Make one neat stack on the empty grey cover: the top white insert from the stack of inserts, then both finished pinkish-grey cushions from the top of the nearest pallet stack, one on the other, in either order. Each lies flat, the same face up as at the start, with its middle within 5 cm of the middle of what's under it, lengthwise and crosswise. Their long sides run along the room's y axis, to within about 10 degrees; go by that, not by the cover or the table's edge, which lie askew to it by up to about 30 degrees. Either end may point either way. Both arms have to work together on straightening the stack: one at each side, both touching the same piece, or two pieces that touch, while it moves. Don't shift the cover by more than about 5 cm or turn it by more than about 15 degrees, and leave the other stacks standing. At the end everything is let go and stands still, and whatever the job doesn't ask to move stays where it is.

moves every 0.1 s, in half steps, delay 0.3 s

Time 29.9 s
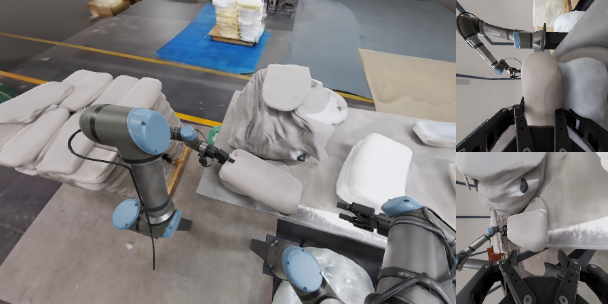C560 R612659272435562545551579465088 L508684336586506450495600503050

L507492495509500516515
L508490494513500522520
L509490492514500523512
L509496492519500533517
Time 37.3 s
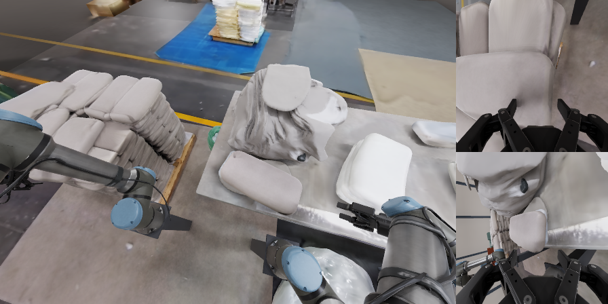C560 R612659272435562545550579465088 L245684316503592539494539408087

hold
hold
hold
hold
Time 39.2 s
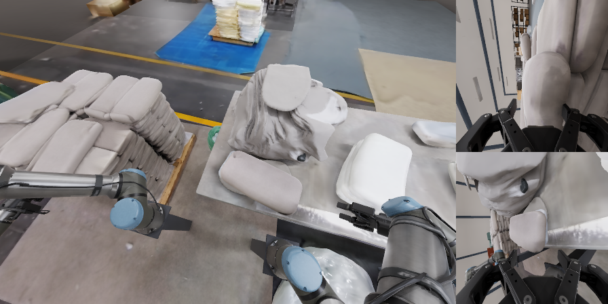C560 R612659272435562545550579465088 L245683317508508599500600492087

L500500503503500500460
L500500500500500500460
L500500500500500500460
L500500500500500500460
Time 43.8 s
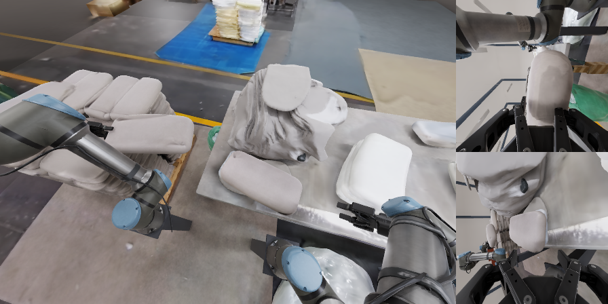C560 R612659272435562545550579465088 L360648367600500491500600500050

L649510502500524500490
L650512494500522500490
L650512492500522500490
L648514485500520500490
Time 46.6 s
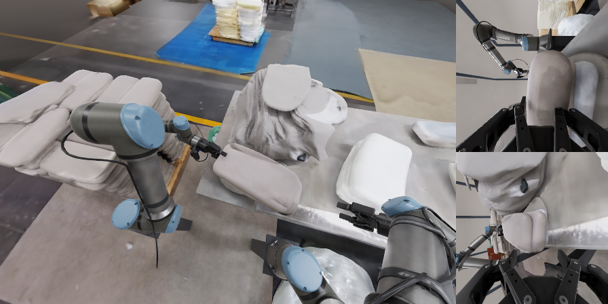C560 R612659272435562545550579465088 L497675342586502449498600501050

R459526528508498512472 L489500506501500501524
R448534534509496516480 L478500513500500503517
R437540540512494519461 L451498528503500505500
R437540540512494519476 L433496539506500508495
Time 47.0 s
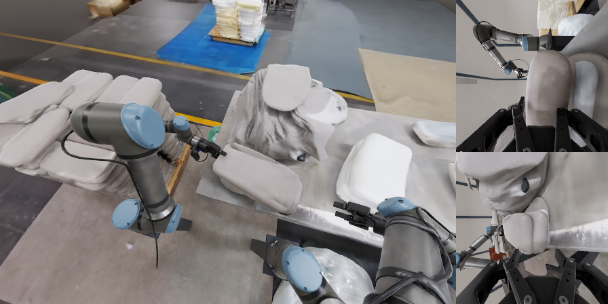C560 R608661275433558546548581467078 L497675342586502449498600501067

R438540539512494519461 L437498538511500515477
R440538540511494518476 L458502526512500519477
R433538542512494516463 L478504513511500521463
R427538545512494516478 L486506506511500521478
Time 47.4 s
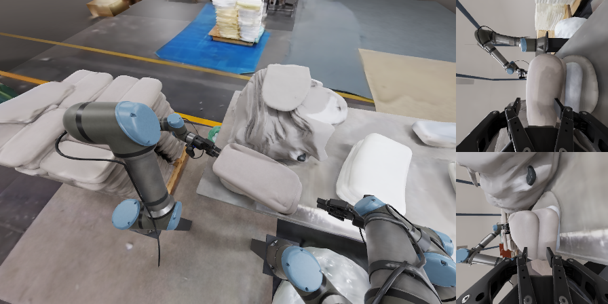C560 R596670283424544548537590476032 L486675348585510449491599505061

R434528541508496512480 L499504499509500516464
R444516533502498507495 L507504495508500512479
R457506524 L516502488503500505469
R464504519 L522500485502500504484
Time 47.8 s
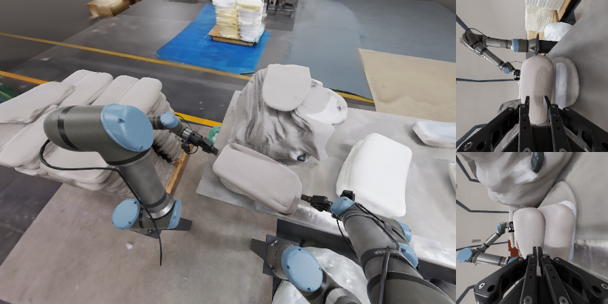C560 R583676291419534548530594483001 L484676350583524450480597512023

R475502516 L515498489500500500487
R478502513 L507498495
R488502508
R493502502
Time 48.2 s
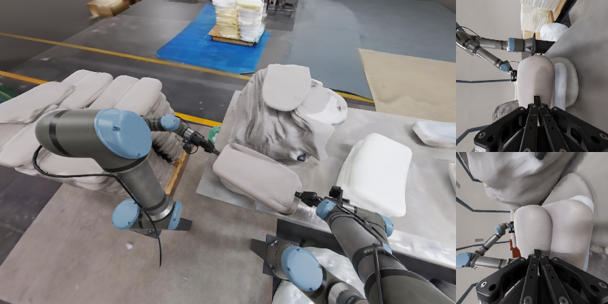C560 R578676294419534548530594483000 L487677348583526450477597513000

hold
hold
hold
hold
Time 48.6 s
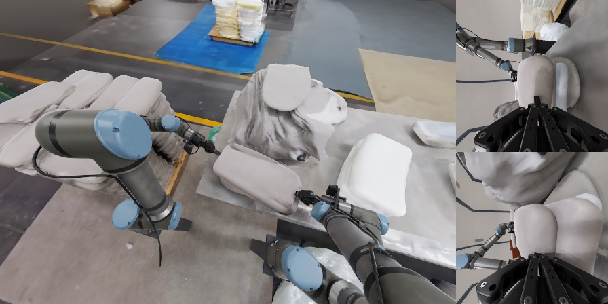C560 R576676295419534548529594483000 L487677348583526450478597513000

R497500500 L501500499
R496500502 L504500498
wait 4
R504500498 L504500496
R510500495 L511500494
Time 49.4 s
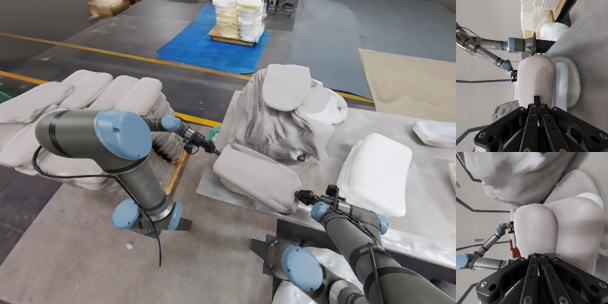C560 R576676295419534548529594483000 L487677348583526450478597513000

R519500493 L518500489
R522500493 L521500489
R524498492 L522500487
R523500489 L525500487
R523500489 L523500486
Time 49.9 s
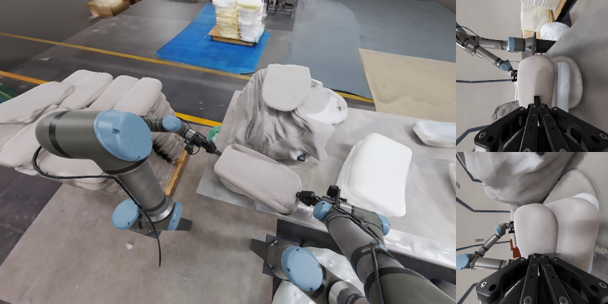C560 R579676293419534548529594482000 L490677346583526450478597513000

R522500490 L522498487
R519500493 L518498489
R518500495 L516500491
R511500497 L511500494
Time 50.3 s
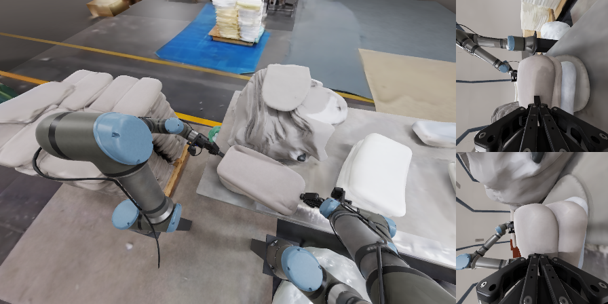C560 R582676292419534548529594482000 L494677344583526450478597513000

R506500500 L505500497
hold
hold
hold
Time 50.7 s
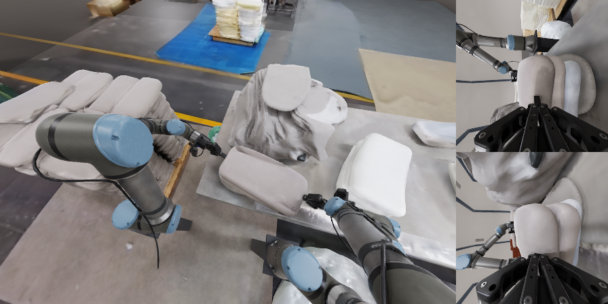C560 R584676291419534548529594482000 L496677343583526450478597513000

R512496492500500497514 L489496506503500503514
R525492484498500496506 L477492514503500505506
R553476467494500489522 L452476530508500512522
R571462453491502484511 L437464540511500518510
R574434451486502477535 L438436536517502526535
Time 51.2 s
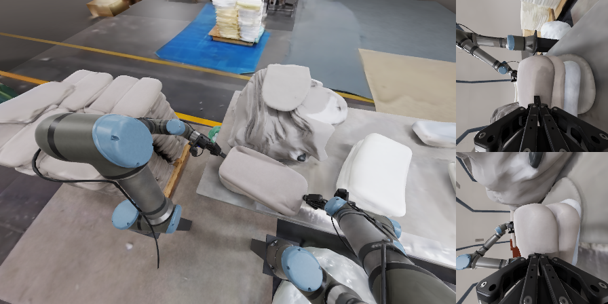C560 R587676289419536547531593481010 L493676345582528451476596514009

R561418453484504473524 L453420525519504530523
R553406459483504471540 L464406516520504531538
R554406457484504473528 L465406515522504533527
R553408459483504474538 L465406512522504533538
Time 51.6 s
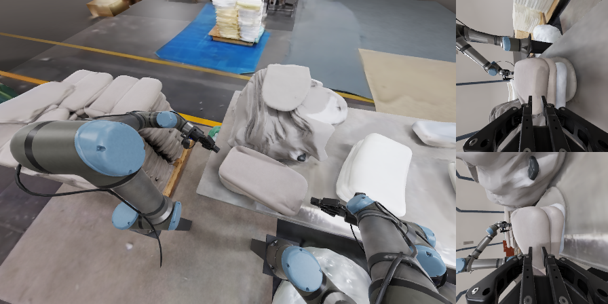C560 R598666281425549545541587474034 L484666350577543453463590522035

R552410460483504474531 L468408512522504533529
R538432470489502479526 L475430510516502525525
R527452479494502486514 L483450507511502518513
R512480489497500495507 L492478503503500508507
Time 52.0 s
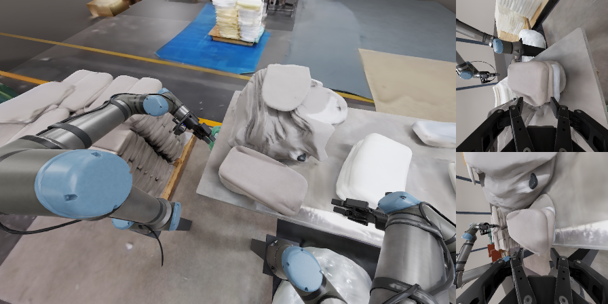C560 R608649273436566540555576464074 L477649353564564458446577535074

R505490497 L497488500
hold
hold
hold
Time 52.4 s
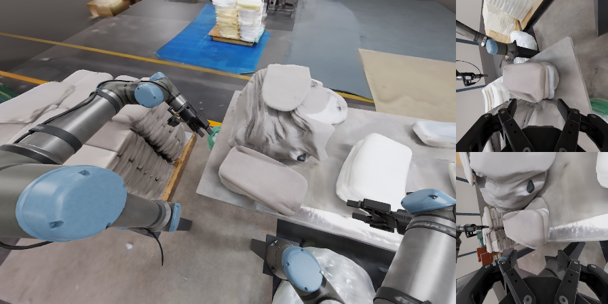C560 R611643271440570538559571462088 L475643354559571461440571538087

hold
hold
hold
hold
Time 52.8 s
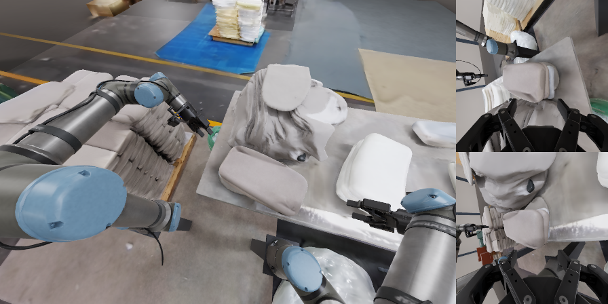C560 R611643271440570538559571462088 L475643354559571461440571538087

hold
hold
hold
hold
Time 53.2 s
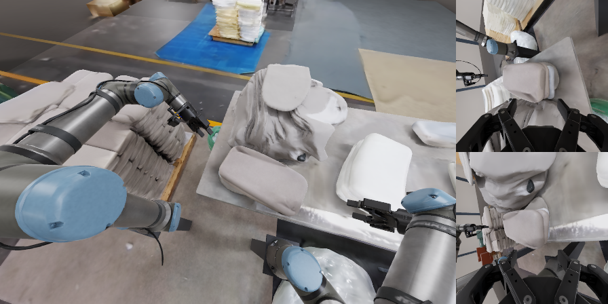C560 R611643271440570538559571462088 L475643354559571461440571538087

hold
hold
hold
hold
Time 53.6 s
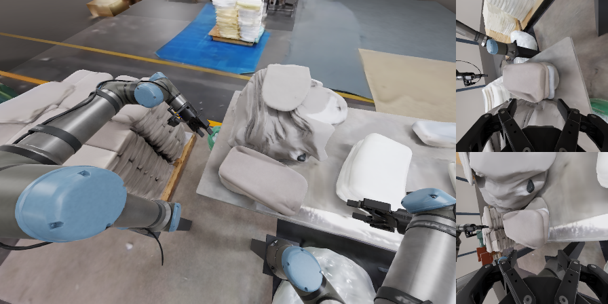C560 R611643271440570538559571462088 L475643354559571461440571538087

done
